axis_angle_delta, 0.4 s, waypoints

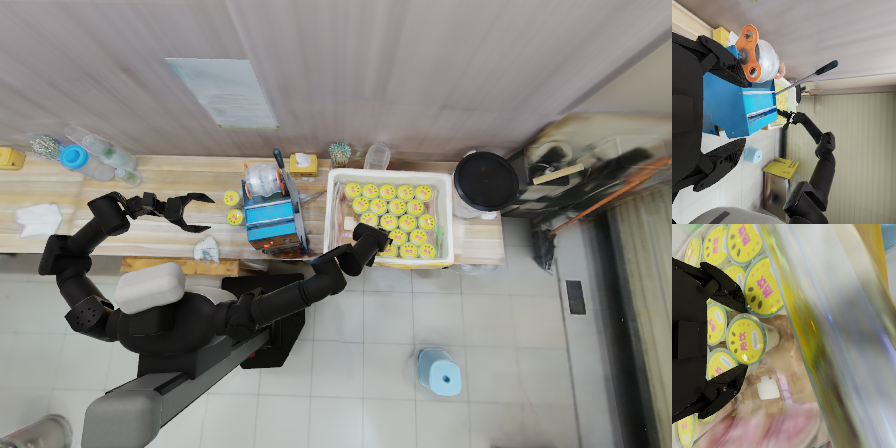R 324 -735 132, 25 -13 -96, 45 89 0, 92. L 372 -68 468, -10 -95 -31, -99 10 0, 92. Camera 90 -529 1456, 22 0 -98, -5 -100 -1

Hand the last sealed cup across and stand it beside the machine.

right position: 0.0 0.4 0.0; rotation: 0.68 -0.08 -0.73 0.5; gripper: 6.8
left rotation: -0.48 -0.43 -0.77 0.2; gripper: 9.2
